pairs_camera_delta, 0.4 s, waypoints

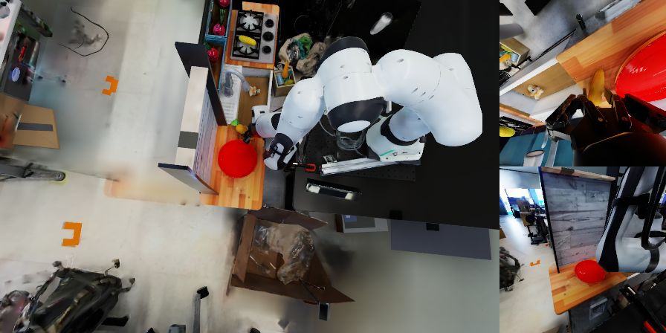R -15 -165 1177, -37 -4 93, -55 81 -19, 47. Camera 1144, 2 -21 -98

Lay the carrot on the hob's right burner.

position x=-8 y=-3 z=+8 rotation rx=+1.0 ry=-1.4 rz=+0.6 grip=-5
